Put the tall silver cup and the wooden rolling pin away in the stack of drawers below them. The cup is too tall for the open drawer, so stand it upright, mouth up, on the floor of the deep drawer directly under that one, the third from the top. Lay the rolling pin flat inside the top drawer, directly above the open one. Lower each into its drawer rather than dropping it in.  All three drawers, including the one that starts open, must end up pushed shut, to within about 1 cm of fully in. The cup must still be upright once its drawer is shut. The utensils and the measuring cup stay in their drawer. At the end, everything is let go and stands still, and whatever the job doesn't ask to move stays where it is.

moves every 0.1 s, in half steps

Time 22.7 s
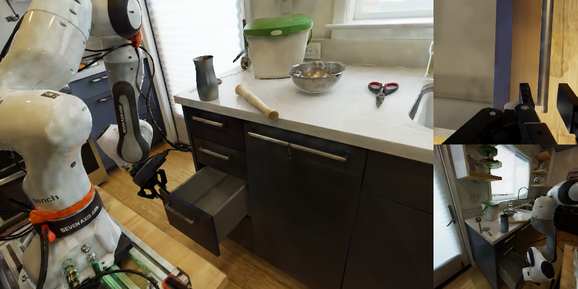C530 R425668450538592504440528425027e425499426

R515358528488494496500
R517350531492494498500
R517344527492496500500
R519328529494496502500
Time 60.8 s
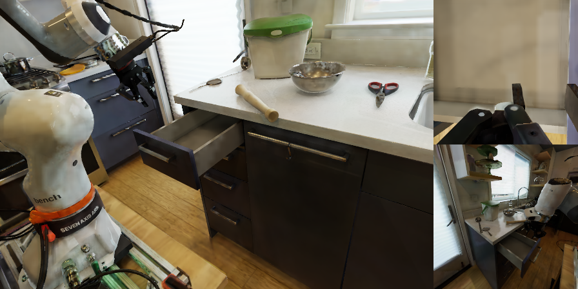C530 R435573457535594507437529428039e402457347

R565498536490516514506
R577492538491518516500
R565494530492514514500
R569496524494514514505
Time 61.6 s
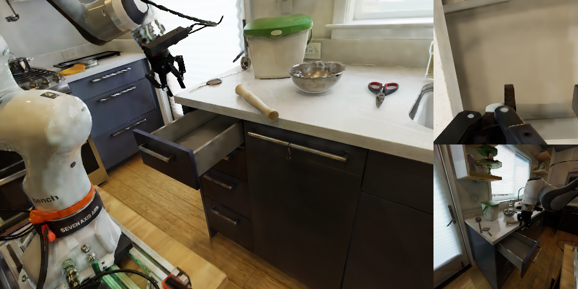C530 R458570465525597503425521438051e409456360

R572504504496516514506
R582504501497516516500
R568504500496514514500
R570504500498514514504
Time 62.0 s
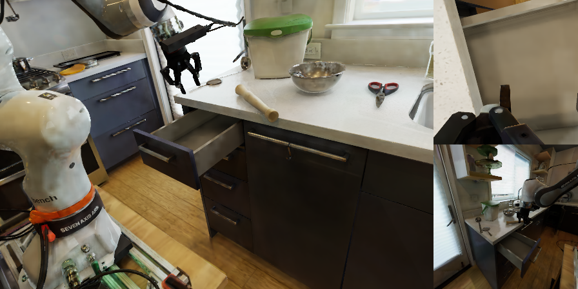C530 R470570465520598502420518443056e412456364

R572504500497516516500
R580504499497516516500
R566504500498514514500
R568506500497514516505
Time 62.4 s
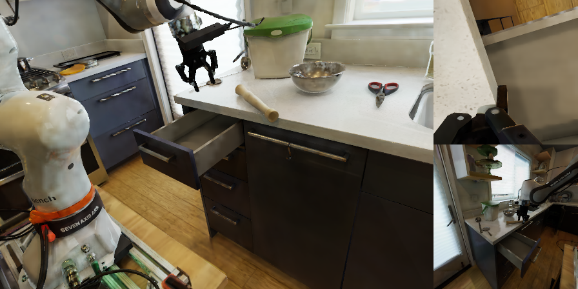C530 R481569464517599503416516449061e415457368

R570506502497514516505
R580506501497516518500
R566506502497512516500
R570512504497512516500
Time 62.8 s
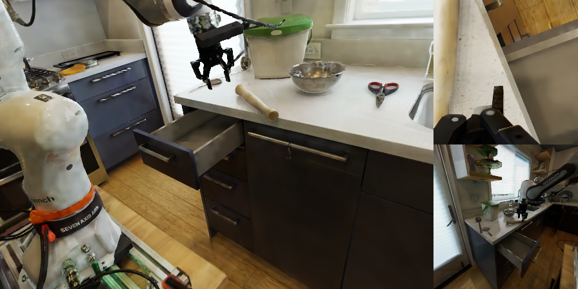C530 R494569463512599503411512455066e419459373

R572516508497512516500
R580520511497514518500
R564520512497510516500
R560528516497508516506
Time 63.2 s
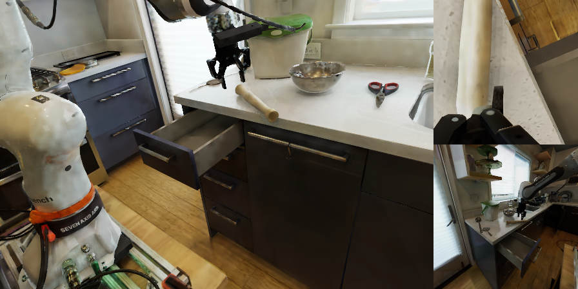C530 R506571463508600503408508461066e424461379

R549532520496506514506
R543534519496506514505
R539532519498504514500
R531528517498504514500
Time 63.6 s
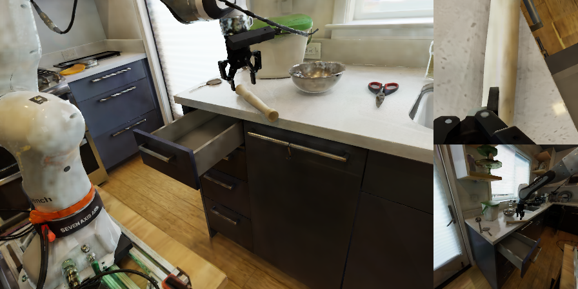C530 R513574464506600501407506463072e429464385

R522522515498504512500
R516518514498502512500
R508518514498502510500
R506518514500502510500
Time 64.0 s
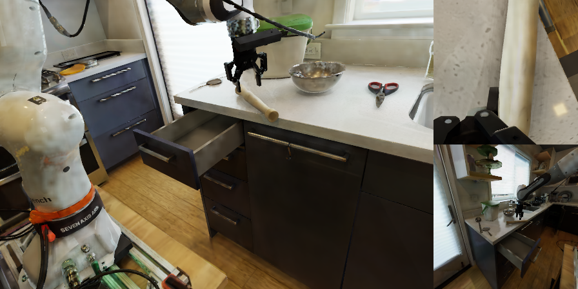C530 R517577465505600500407505464072e432467389

R506518512500502512500
R506520512500502512500
R504518510500502512500
R500514510500500510500
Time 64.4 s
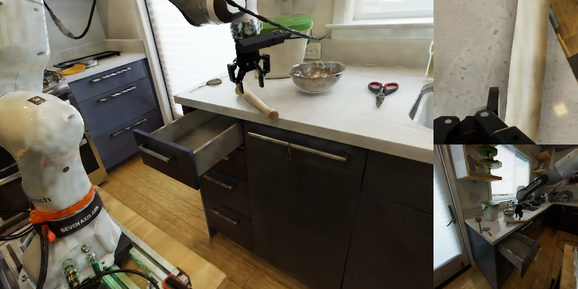C530 R520578465504600500407504464072e433468391

R494512510500500510500
R490508510500500510500
R490506508500502510500
R488506508500502510500
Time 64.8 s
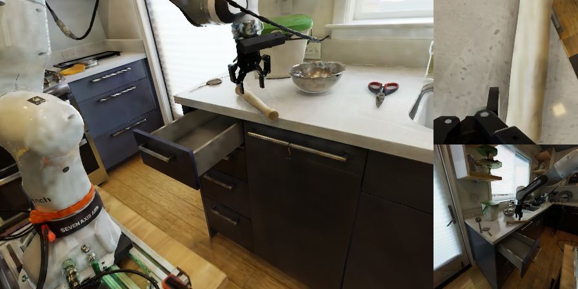C530 R520579466503600500407502464072e434469391

R492506508500500508500
R494506506
R496504504
hold
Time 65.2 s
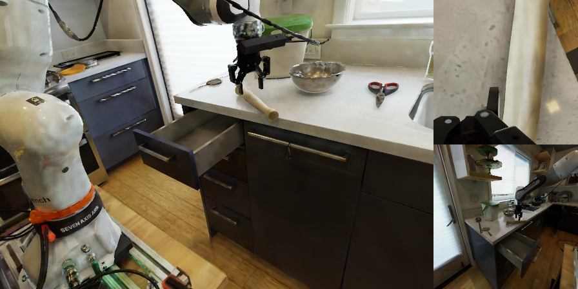C530 R519580467500600500407500464072e435470392

hold
hold
hold
R508508506502506500500
R516520514502512500500
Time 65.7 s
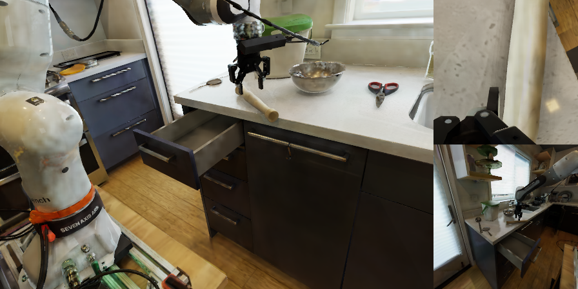C530 R519580467499600500407499464072e436470393

R516542514500512500500
R516562513500512498500
R512566510500508498500
R512562510502508496500
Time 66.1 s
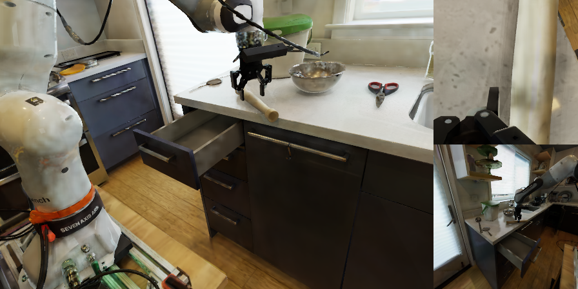C530 R519587467497600499406497467072e438473396

R512540510502506494500
R512520508502506494500
R510506508502504494460
R508498508504504494460
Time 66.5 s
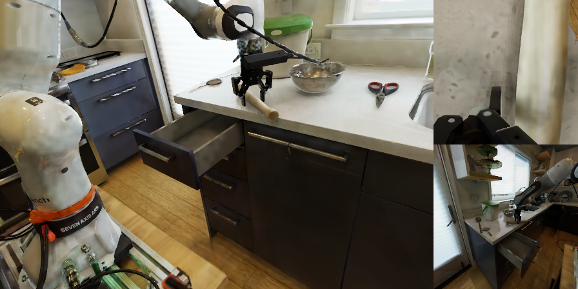C530 R520591468497600499405497468069e439474397

R508498508504504494460
R508500506502504494460
R504502504502504496460
R502502500500504498462
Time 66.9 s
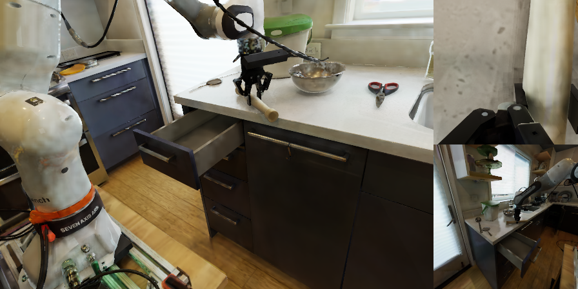C530 R521591469499600500405499469035e439474397

R500502498500502498465
R498502498500500498465
R498502498500500498465
R498502496
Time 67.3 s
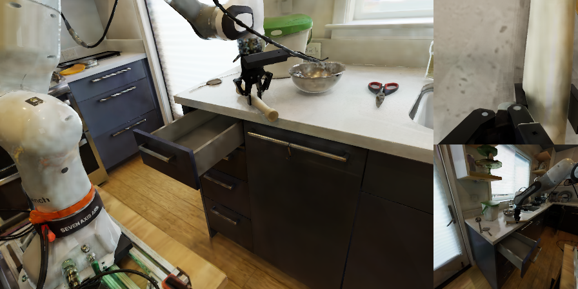C530 R521591469500600501405500470035e439474397

R496502496
R496502496
R496502494
R496484494
R496464494
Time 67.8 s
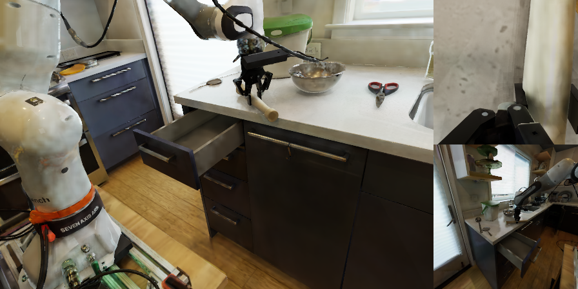C530 R521591469500600501405501470035e439474397

R496436494
R496408496
R494402496
R492408496
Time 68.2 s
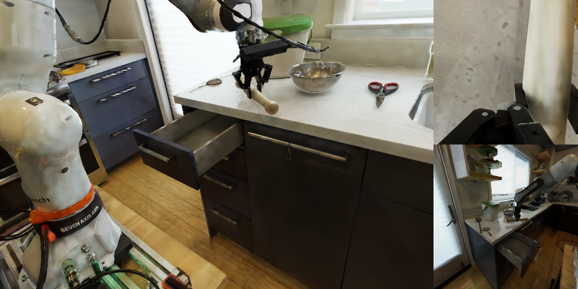C530 R521583469502600502405502470035e437472395

R494434496
R496456496
R498474496496500504490
R498480498496500504490
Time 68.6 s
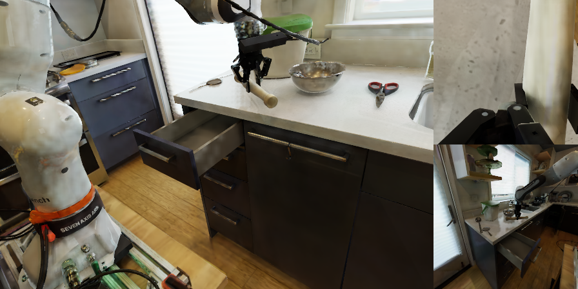C530 R521578469502600502405502470035e436470393

R500480498496500504490
R500480498
R502480500
R502484500
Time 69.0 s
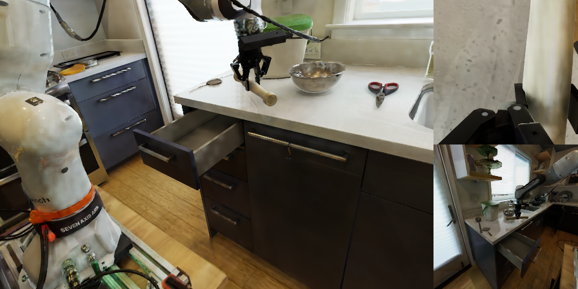C530 R520577469500600501405500470035e436470393

R504492500
R502498498
R502502496
R502504498
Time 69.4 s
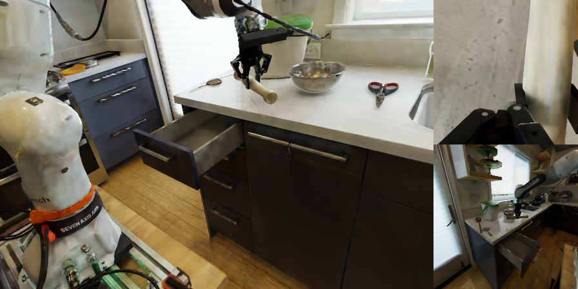C530 R521576469500600500405500470035e436470393

hold
hold
hold
hold
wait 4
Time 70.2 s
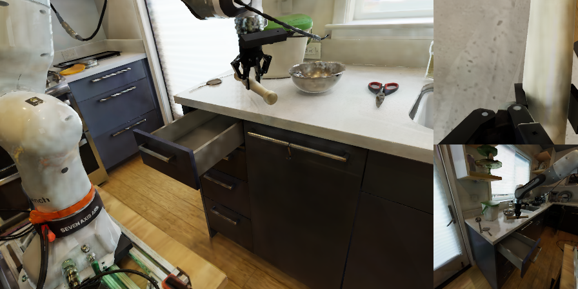C530 R521576468500600500405500470035e436470393

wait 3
R476498497496506500490
R452498492492514502490
R424496486488522504490
R403494479486526504490
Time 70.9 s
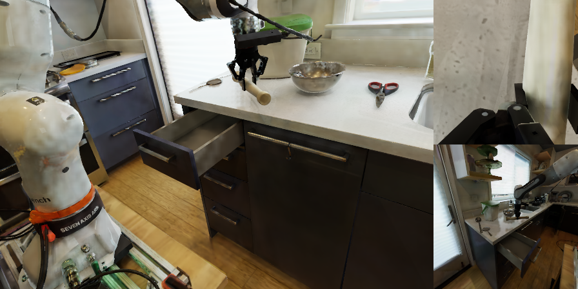C530 R517577469499600497403499475035e435470393

R393490471486528506490
R387486464486530506490
R385484458484532505490
R385484456484534503490
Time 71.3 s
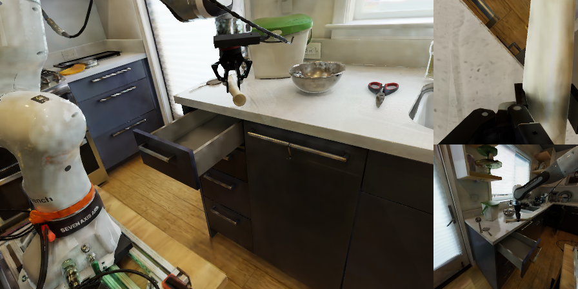C530 R502577467495599489401494491035e430467391

R385486458484534503490
R385488460484534503490
R385488460484532505490
R385488462484532505490
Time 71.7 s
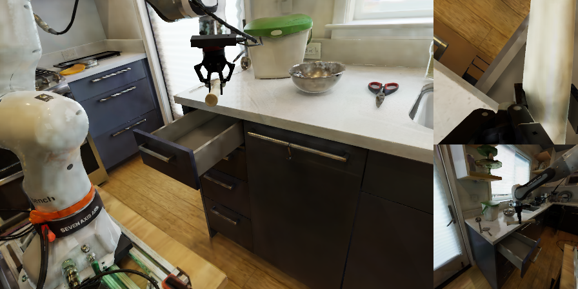C530 R487576464491598481401492508035e425464388

R387488462484532503490
R387488462484532503490
R387488462484532503490
R385486462486534506490
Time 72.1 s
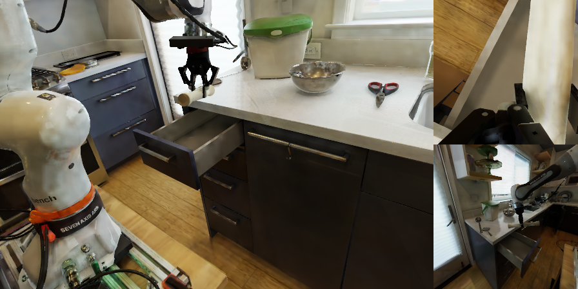C530 R474576461486596475403492523035e422463386

R385486464486534506490
R383488466486534508490
R381488468486534508490
R379490468486534508490
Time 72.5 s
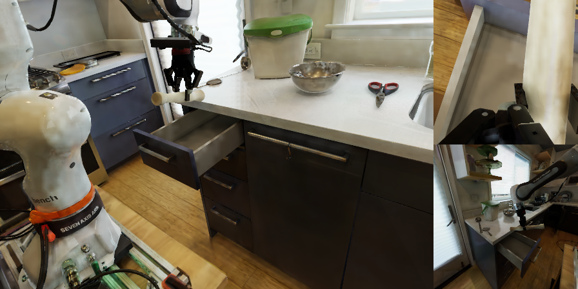C530 R458575457480593469409494540035e419461383

R385508476486536508490
R392528485484538507490
R410534489486534506490
R446552502488526506490
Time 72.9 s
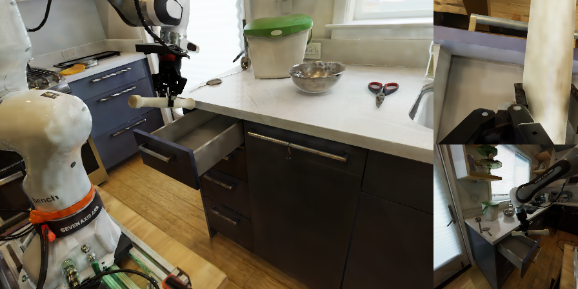C530 R446578456474590466416496553035e418461383

R475568517490520504490
R497584532492516504490
R503570534496512504490
R511572542498512504490
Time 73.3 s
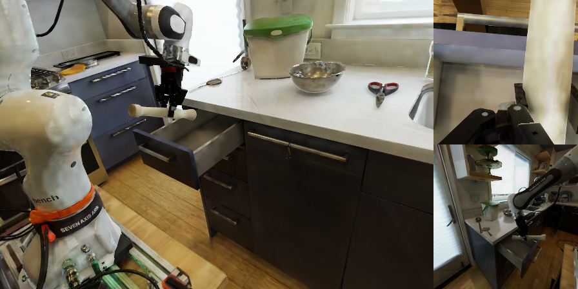C530 R444588458471588463419498559035e420465391

R519572547498512504490
R524578551498512502490
R521562543498510502490
R523566547500510502490
